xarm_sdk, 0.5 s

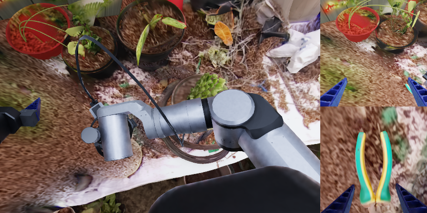R 378 128 15, 31 14 -94, 43 -90 0, 68. L 441 321 276, 78 -21 -59, -25 -97 2, 103. Camera 146 29 810, 35 -8 -93, -22 -98 0
right.set_servo_cartesian([377.9, 127.6, 15.3, 179.9, -19.8, 25.3])
right.set_gripper_position(556)
left.set_servo_cartesian([440.8, 321.4, 276.3, 178.0, -54.1, -12.7])
left.set_gripper_position(850)

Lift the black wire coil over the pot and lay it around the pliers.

right.set_servo_cartesian([376.2, 113.8, 84.6, 180.4, -20.2, 24.8])
right.set_gripper_position(561)
left.set_servo_cartesian([438.3, 314.0, 272.1, 177.0, -53.3, -11.7])
